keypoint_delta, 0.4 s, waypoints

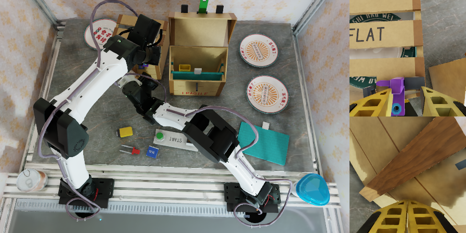R -134 772 437, -11 35 93, 66 -67 33, 0. L -96 657 463, 8 81 58, 98 4 -19, 32. Camera 844, -1 95 32, 100 1 0

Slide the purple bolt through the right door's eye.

R494514521492503497492502498 L497492498508499499500500502
